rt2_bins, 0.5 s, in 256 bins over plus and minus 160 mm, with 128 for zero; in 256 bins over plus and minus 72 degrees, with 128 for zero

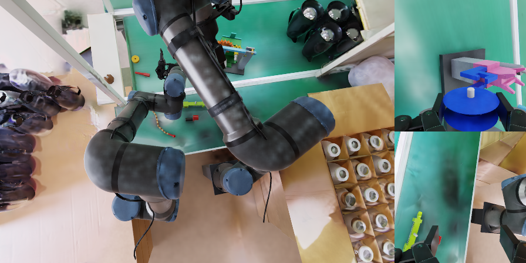R 459 -205 378, -48 -37 -80, -82 -15 55, 71. L 613 -98 133, 68 -21 -71, 67 -23 71, 60. Camera 140 -14 994, 13 -11 -99, -18 -98 8

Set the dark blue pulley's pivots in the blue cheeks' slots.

0 128 128 128 128 128 128 50 135 126 121 128 128 128 198
